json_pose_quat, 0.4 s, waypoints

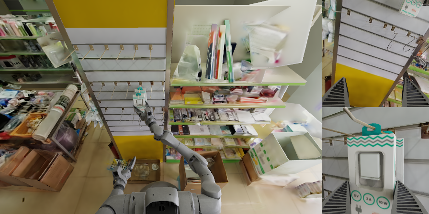R 722 180 1479, 88 48 -2, 48 -88 -2, 99. L 348 265 1242, 92 0 -39, 13 -95 29, 119. Camera -116 6 2311, 70 0 -72, 0 -100 0
{"right": {"position": [0.722, 0.180, 1.479], "rotation": [0.179, -0.695, -0.168, -0.676], "gripper": 0.099}, "left": {"position": [0.348, 0.265, 1.242], "rotation": [0.086, 0.824, 0.133, 0.543], "gripper": 0.119}}

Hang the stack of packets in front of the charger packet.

{"right": {"position": [0.730, 0.179, 1.481], "rotation": [0.177, -0.693, -0.167, -0.678], "gripper": 0.095}}
